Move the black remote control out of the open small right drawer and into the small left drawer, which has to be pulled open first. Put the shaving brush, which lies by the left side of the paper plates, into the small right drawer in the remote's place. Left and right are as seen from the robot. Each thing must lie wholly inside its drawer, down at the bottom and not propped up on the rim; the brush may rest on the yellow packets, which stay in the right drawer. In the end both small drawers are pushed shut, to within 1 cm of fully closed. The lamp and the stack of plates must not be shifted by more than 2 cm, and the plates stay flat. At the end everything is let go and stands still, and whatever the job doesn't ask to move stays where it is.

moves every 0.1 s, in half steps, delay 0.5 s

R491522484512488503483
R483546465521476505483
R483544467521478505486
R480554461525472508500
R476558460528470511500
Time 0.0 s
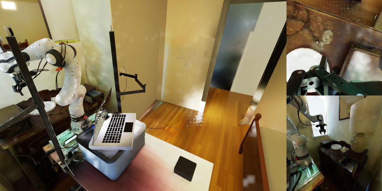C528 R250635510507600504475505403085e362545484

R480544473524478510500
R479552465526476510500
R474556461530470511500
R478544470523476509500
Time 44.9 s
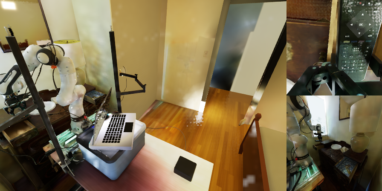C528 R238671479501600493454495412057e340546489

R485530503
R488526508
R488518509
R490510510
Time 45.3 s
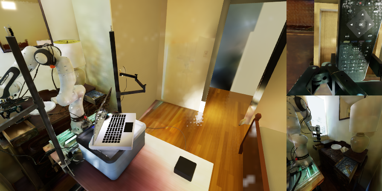C528 R237675469505599490450494414057e334547490

R489504512504502501490
R489502514
R488502516504500499490
R488502516
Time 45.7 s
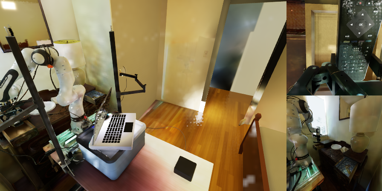C528 R236682467506599487448492415057e329549491

R490498518
R489494520
R489488522505500503490
R491486523505500503490
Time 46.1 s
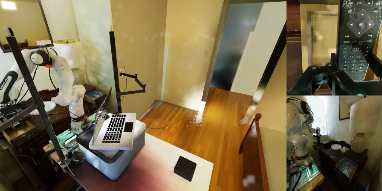C528 R236685466507599486448492415057e326550492

R491484523505500503490
R493484523506500501490
R493484523506500501490
R498486520
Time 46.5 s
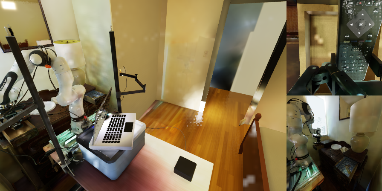C528 R236687465508599486448492415057e324551492

R502490517
R508492512
R509494506
R510496502
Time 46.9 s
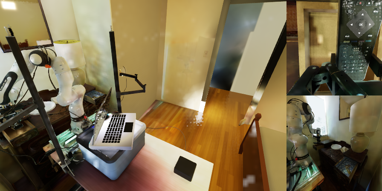C528 R235686466506599487448492415057e324551493

R508498500
R506500499
R504502499
R504502499
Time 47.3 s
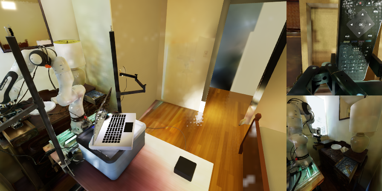C528 R234685468506599488448493415057e325550493

R502502498
hold
hold
hold
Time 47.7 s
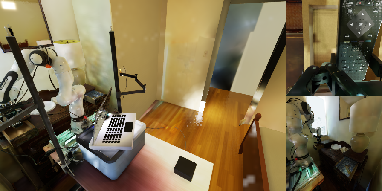C528 R235685468507599488448493415057e325550493

R496526501
R493552503
R485572505
R472586506
R459582509501500506490
R450570511502502511490
R454548506502502511490
R454538502509502523490
R454532502515500532490
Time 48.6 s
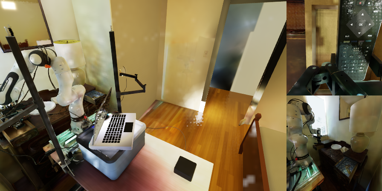C528 R236691470508599490448495415057e322552494

R466526496514500528490
R483528492514500528490
R488526491514500528490
R491528494514500530490
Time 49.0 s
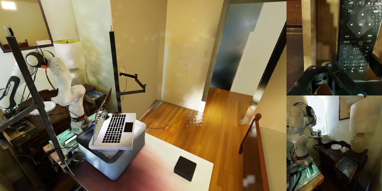C528 R232698473503600493448495415057e316555495

R494528490509500525490
R496530491504500517490
R494530490501500513490
R492526492500500510490
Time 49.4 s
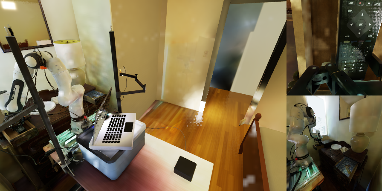C528 R228701474489599503449497414057e314555492

R492520492497500505490
R492516490
R492514490
R492512490
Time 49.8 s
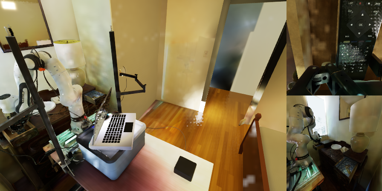C528 R228703474479597510450497414057e314556489

R492512490
R494512492
R495510495
R497508497
